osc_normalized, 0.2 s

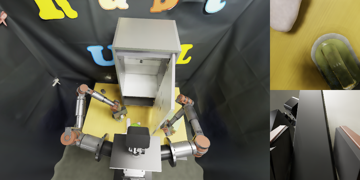R 147 -198 483, -14 50 85, 94 33 -3, 31. L 310 165 130, -18 -13 -98, -49 87 -2, 72. Camera -87 17 1396, 51 2 -86, 6 -100 2

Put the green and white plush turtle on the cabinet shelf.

[0.000, 0.000, 0.000, 0.000, 0.000, 0.000, 0.31, -0.001, -0.004, -0.001, -0.005, 0.001, 0.000, -1.00]
